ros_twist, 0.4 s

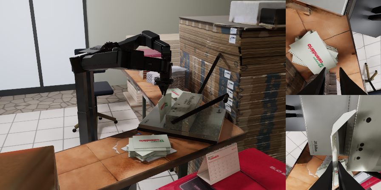R 520 -121 232, 0 0 -100, 100 0 0, 9. L 413 303 228, 0 0 -100, -97 -25 0, 24. Camera 942 -1669 807, -32 88 -34, 94 34 0

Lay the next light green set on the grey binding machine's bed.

right_twist: {linear: {x: 0.027, y: 0.116, z: -0.002}, angular: {x: 0.00, y: 0.00, z: 0.00}}
right_gripper: {position: 0.000}
left_twist: {linear: {x: 0.000, y: 0.000, z: 0.000}, angular: {x: 0.00, y: 0.00, z: 0.00}}
left_gripper: {position: 0.025}
